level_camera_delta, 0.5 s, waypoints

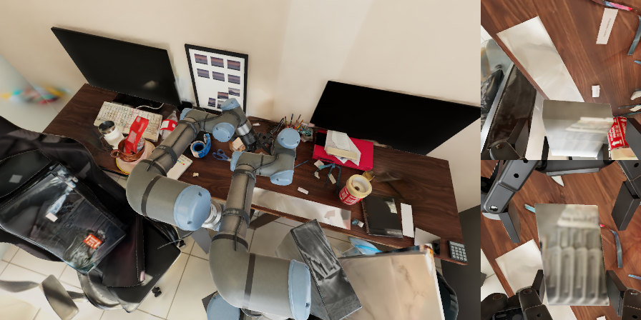R 140 966 542, -10 97 21, 69 -9 72, 59. L 99 966 571, 47 81 -35, 60 0 80, 88. Camera 1194, 0 86 50, 100 0 0

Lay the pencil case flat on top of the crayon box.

R500500500500500500460 L500501500500500500439
